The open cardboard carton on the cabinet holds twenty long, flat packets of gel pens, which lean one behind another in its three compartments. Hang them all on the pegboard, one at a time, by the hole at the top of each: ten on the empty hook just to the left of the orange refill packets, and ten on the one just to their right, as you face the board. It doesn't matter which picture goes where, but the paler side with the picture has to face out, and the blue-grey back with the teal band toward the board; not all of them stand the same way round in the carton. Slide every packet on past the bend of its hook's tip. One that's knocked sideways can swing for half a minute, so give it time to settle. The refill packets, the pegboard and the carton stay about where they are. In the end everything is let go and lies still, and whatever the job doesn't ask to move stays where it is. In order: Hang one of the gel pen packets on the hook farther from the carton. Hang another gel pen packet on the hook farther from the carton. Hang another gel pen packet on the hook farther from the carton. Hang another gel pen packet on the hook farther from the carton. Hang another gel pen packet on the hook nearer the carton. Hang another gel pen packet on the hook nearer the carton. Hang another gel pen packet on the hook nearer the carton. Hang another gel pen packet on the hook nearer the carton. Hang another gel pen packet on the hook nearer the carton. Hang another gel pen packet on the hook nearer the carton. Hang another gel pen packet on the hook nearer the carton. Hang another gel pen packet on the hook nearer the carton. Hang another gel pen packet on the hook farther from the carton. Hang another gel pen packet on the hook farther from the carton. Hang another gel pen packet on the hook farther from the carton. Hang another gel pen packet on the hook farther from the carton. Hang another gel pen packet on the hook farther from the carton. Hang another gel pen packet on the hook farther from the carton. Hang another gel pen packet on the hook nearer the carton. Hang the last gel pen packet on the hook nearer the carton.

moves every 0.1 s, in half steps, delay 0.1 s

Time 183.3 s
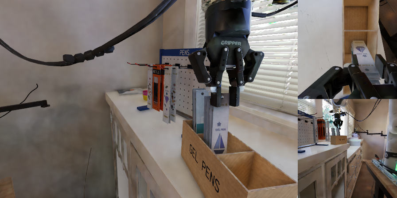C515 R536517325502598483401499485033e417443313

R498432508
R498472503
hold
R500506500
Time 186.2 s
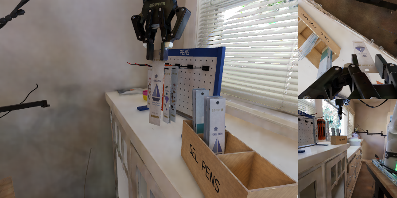C515 R503502350496600494421501561033e395439309

R447540571508558491490
R460530549505542491490
R478526545503536490490
R494522543502534492490
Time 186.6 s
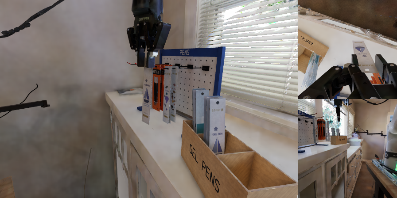C515 R497506360497600498436499576033e392439309

R501522542502532492490
R503520534501524494490
R513516526500518496490
R520514521500512496490
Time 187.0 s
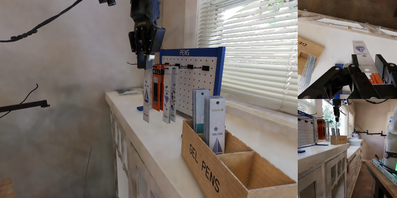C515 R497508365498600500444499583033e392439309

R524510519500510496490
R526506520500508496490
R526504520499506497490
R526504520498506496490
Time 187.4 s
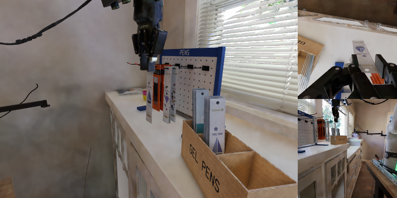C515 R499509367498600501446499584033e394439310

R526504520498506496490
R522502518498506496490
R518502513498506496490
R514502508498506496490
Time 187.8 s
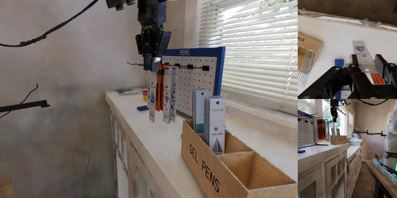C515 R502509369498600501447499585033e396439311

R510502506498506496490
R509502505498506496490
R507502504498504496490
R507502504
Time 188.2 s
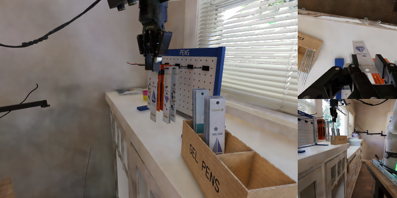C515 R502509369499600501448499585033e397439312

R507502500
R506502497
R505500491
R505500491
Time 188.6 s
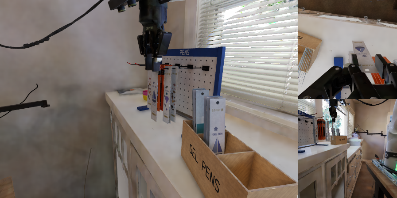C515 R502509370499600501448499586033e397439312

R502500492
R500500496
hold
hold
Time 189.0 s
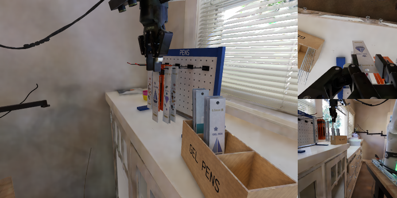C515 R503509369500600500449500586033e398439312

hold
R503500502
R509500505
R514500508
R516500509
R512500507
R509500505
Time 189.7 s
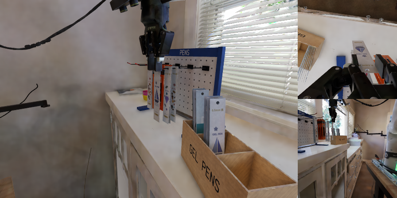C515 R504509370500600500448500586033e398439313

R505500503
R505498503
R503498502
R503498502
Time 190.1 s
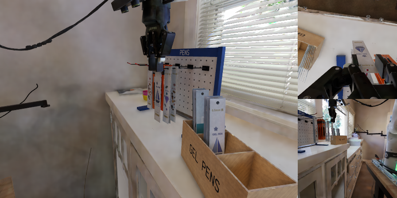C515 R505509370500600500448500586033e399439313

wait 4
R500496500
R500496500
R500496500
R500496500
R500496500
hold
hold
R504500505
R511506509
R516508512
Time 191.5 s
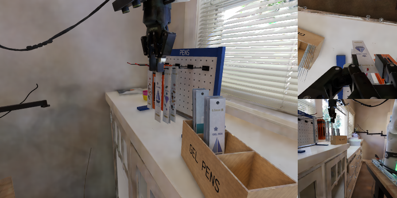C515 R505509370500600500448500586033e400440313

R523512516
R527512518
R528510519
R527508518
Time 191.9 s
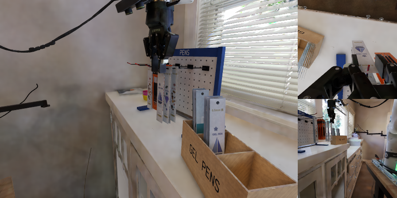C515 R507511372499600499448500585033e402440314

R526506520
R526502520
R529504522
R529504522
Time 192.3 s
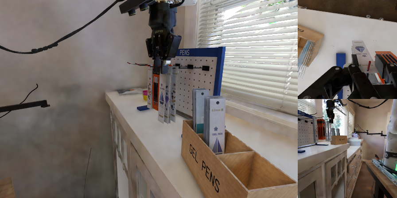C515 R509511372498600499448500585033e404440315

R527506521
R526508520
R524510519
R524510519
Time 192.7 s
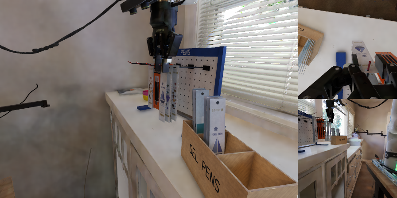C515 R509510373498600499448500586033e405440316

R524512519
R524512519
R522512518
R524512519
R524512519
R524512519
R524512519503502495517
R525512517503502495517
R523512516503500495517
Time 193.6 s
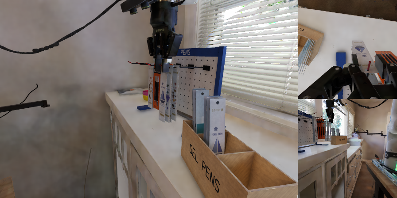C515 R510510373499600499449500586041e406441316

R514514512501500498509
R501518505
R495514501
R492506498
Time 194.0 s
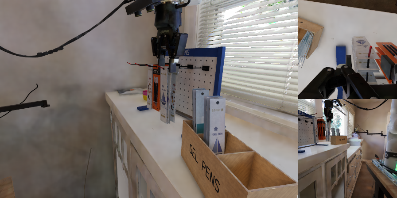C515 R513511375500600500449500586050e408441317

R490500497
R491498495
R491498495
R492498493
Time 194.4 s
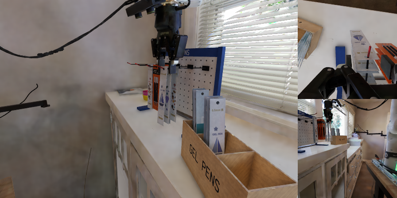C515 R513512376500600500448500586050e408441317

R492498493
R492480493
R492460493
R494436494
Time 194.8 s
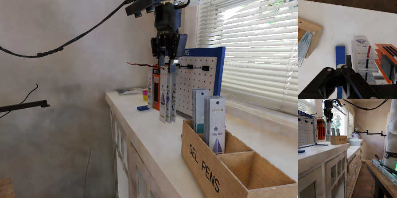C515 R513510375501600500448500586050e407441317

R496416495
R502432476498484503520
R507456456495468504520
R511482437492452507518
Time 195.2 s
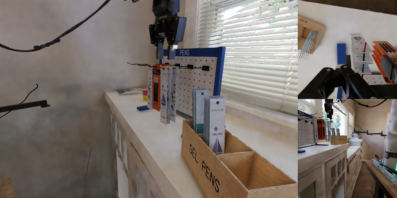C515 R512500373502600499445501583061e406441316

R514496427491446508509
R514500425491442508500
R514498425493442508500
R515498423493440508500
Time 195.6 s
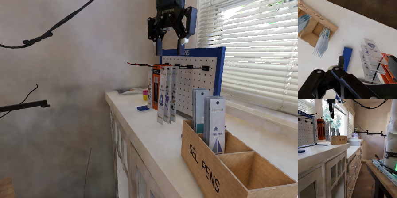C515 R514500363500600495425504566070e406441315

R513500422493440508500
R516504421493440508500
R517510422493440508500
R523518421493440508500
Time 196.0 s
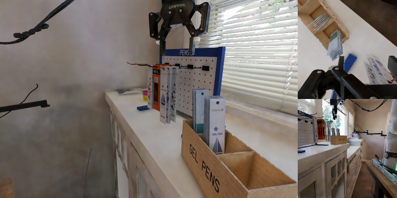C515 R518500352500600491409504542070e406440314

R530524420493440508500
R542532423493442508500
R554540427494444506500
R552538447496456502500
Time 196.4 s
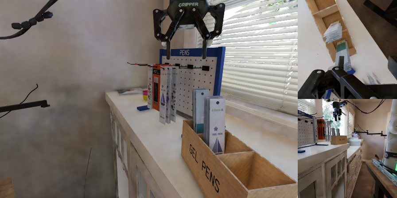C515 R522503340500599486401502516070e408441313

R559544451496458502500
R563548451496456502500
R562544453496460502500
R553554457498468503500
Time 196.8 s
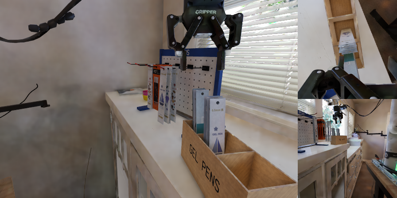C515 R529508332502599484400502496070e411441313

R542556467498476503500
R533556475499480502500
R526546483499484502500
R520540486502488501500
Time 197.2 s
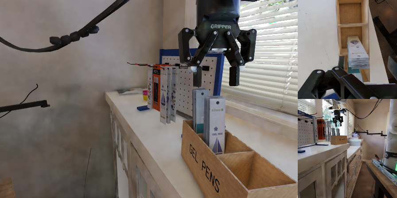C515 R533516328502598483401500487070e414442313

R516534488502492501500
R513530489503494499500
R512530491
R512528491
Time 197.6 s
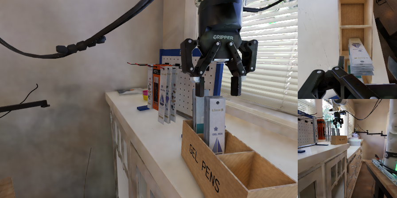C515 R533519327503598483401500486070e415442313

R511528493
R509528492
R511524493
R511518493
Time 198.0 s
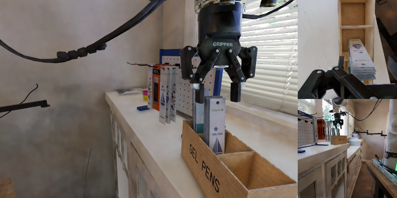C515 R533522327503598483401500486070e415442313

R511512493
R513508494
R513508494
R510508494
